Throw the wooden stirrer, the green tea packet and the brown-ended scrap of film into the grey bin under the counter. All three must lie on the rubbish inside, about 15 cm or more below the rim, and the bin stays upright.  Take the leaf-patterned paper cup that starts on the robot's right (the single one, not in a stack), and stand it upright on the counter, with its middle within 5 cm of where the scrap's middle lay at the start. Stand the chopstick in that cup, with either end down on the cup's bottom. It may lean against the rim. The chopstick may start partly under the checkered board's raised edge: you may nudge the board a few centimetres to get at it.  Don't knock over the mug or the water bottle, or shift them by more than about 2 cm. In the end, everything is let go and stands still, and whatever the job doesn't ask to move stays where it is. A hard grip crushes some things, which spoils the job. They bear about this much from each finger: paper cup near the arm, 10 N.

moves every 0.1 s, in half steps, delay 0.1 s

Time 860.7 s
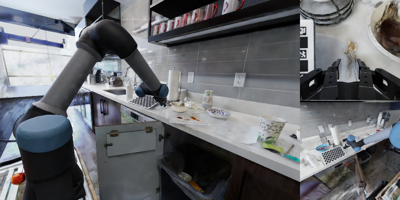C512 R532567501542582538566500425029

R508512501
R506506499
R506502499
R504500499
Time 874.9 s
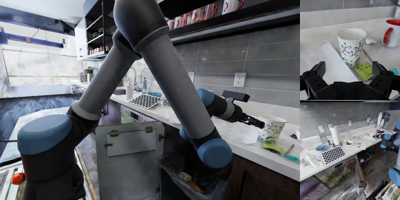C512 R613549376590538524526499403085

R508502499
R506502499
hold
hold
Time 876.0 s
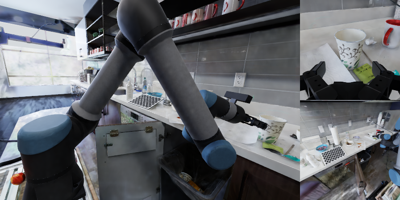C512 R616550376590537523525500403085

R593522517
R600526520
R598530522
R594534523
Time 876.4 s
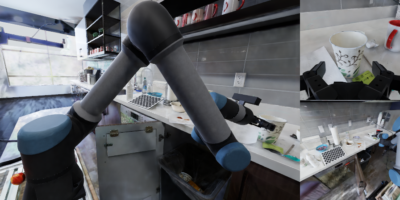C512 R627552378590537523525500403085

R582532522
R572530520
R560526519
R552524515
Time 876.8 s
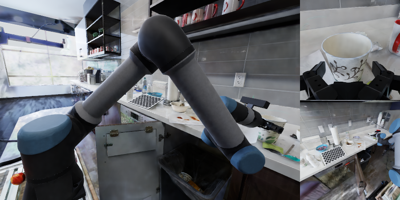C512 R638556380590537523525500403085

R537518513
R523512509
R511508506500500500488
R505504505500500500488
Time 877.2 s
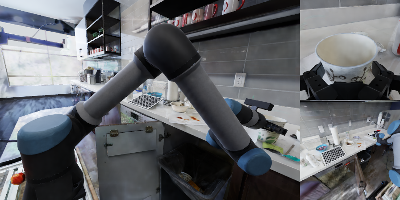C512 R642558382590537523525500403085

R502504502500500502488
hold
hold
hold
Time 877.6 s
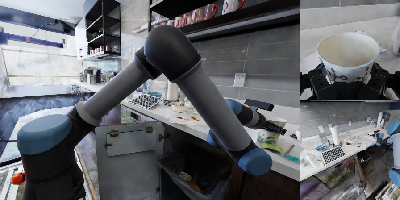C512 R643558382590538523525500403073

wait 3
R498496500
R498496500
R498496500
R500484500
R500472500
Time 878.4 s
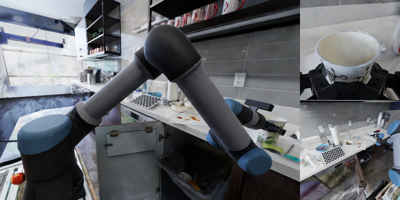C512 R643559382589538523525500403073

R500456500
R500444500
R500442500
R500446500
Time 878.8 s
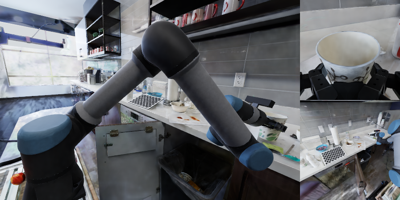C512 R643554382590538523525500403073

R500462500
R500476500
R500486500
R500492500
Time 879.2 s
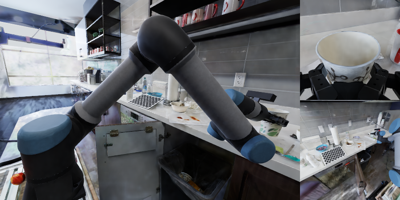C512 R643549382589538523525500403073

hold
hold
hold
hold
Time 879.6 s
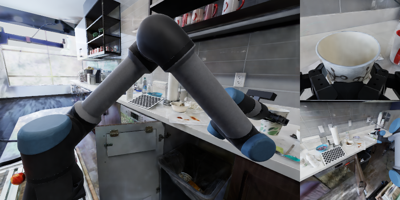C512 R642548382590538523525500403073

hold
R485502508500498498500
R469502516500494498500
R432502537500484500500
R399500555500476500500
R364500578500466500500
R337500594500458500500
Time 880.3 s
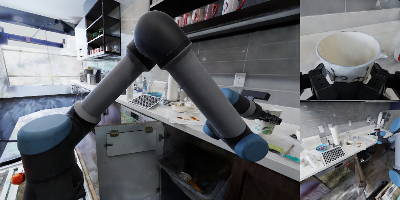C512 R634548387588538530532500405073

R323500608500454500500
R314500619500452500500
R314500629500450500500
R315500636500450500500
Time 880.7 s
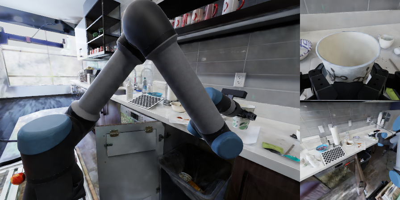C512 R616548398582538544547500412073

R320500644500450500500
R326500649500450500500
R331500656500450498500
R334500660500450498500
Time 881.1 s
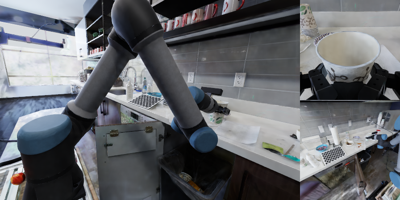C512 R594548415571538560564500424073

R338500663500450500500
R339500665500450500500
R343500668500450500500
R345500668500450500500
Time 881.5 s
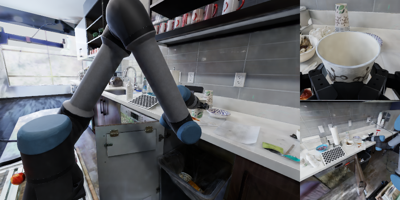C512 R575548435557538573579500439073

R349502671500450500500
R350502675500450500500
R356502678500450500500
R361504682500450500500
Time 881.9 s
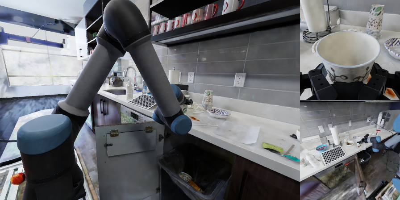C512 R557548455541538583590500456073

R367506683500452502500
R373508684500452502500
R389514670500456502500
R405518658500460502500
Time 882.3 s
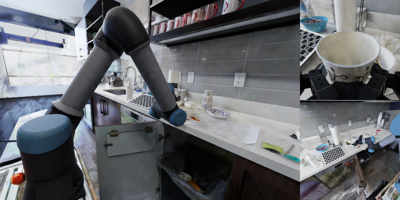C512 R541548477523538590597500475073

R432530638500472500500
R455542621500482500500
R476550600500490500500
R490556583
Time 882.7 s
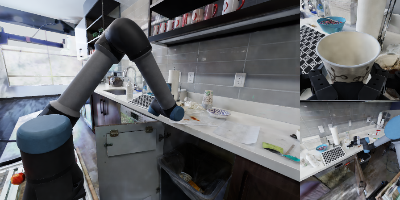C512 R531551494511538592599500488073

R498556560
R500554540
R501542524
R500530512
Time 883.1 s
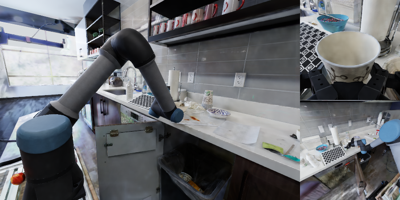C512 R530557503509537592600499490073

R501520506500500502510
R501512504500500502510
R502510502500500502510
R502508502500500502510
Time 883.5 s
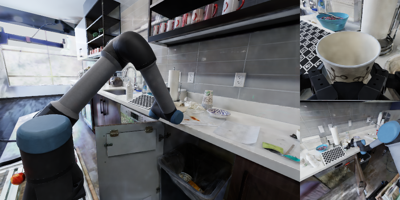C512 R531558503509538592600500490077

R500508502
R500506502
hold
hold
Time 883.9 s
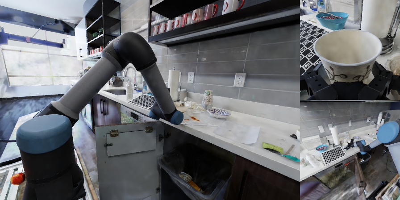C512 R531559504509538592600500490083

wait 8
R498490484
R497484467
R495476447
R494468428
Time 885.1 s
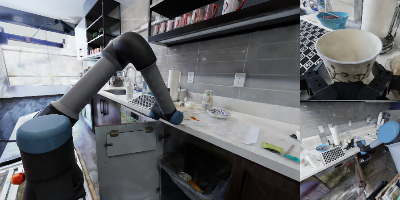C512 R530559502509538592600501490083

R493460404
R492452386
R509450364498504500460
R526452346494508503460
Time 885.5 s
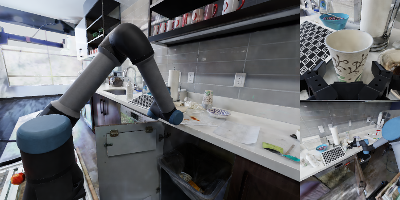C512 R529555492509538592600500490083

R565468336489516507460
R601482330482522510490
R629494328478528513460
R647502329476532515466
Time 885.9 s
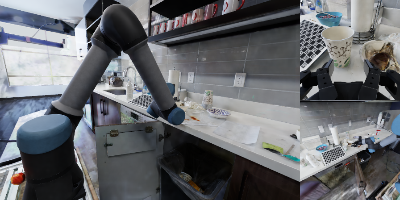C512 R536550474513542590599502485049

R655506328475534517478
R660508327475534517478
R662508325473534516487
R664506325473534516500
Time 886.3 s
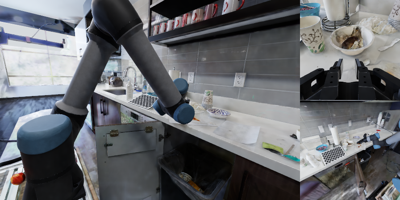C512 R554551454521552583596506471022

R666504325473534516500
R666504325473534516500
R666504325473536516500
R666504325474536514500
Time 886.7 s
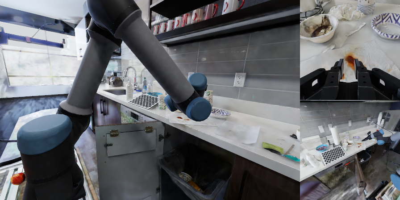C512 R574553433528562573590509457021

R664504325474536514500
R664508325473534516500
R664510325473534516500
R664510323473534516500
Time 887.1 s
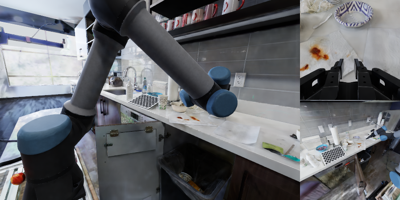C512 R594553413534572561582509444021

R664510323473534516500
R664512323473536516500
R664512325473536516500
R664514325473536518500
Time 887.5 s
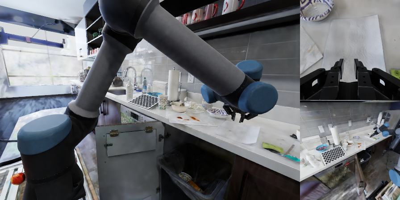C512 R614554392537580548573507432021

R656526340475534517500
R647538357475532517500
R631556387478530515500
R617572411480528513500
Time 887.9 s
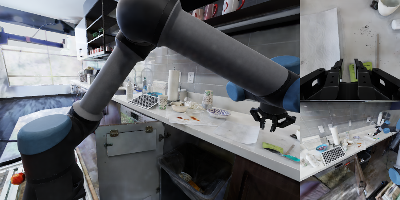C512 R633556374537587533562504422021

R591572438484522512500
R573568458487518508500
R546550472491512507500
R529534484495508503500
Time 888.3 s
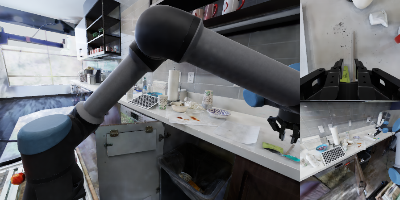C512 R645563365535591523554501416021

R515522492
R507514495
R502510498
R502506498
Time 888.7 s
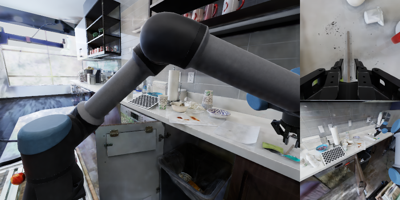C512 R647566364535591521552500415021

R502504498
hold
hold
hold
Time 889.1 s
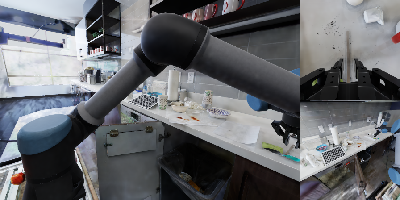C512 R648567364535591521552500414021

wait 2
R498502500
R500504502
R500506502
R500508502
R500508502
R501508504
R501508504
R501508504
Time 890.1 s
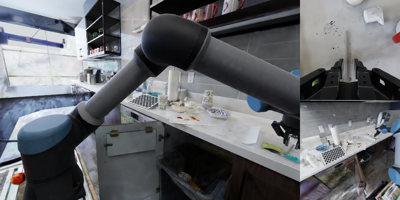C512 R648568364535591521552500414021

R501508504
R501506504
R501506504
R502504502
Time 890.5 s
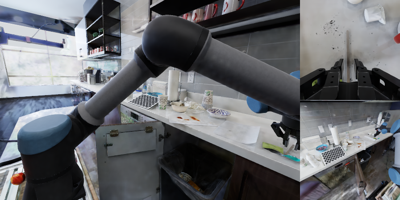C512 R648569364535591521552500414021

R502504502
R502504502
R502504502
R502504502
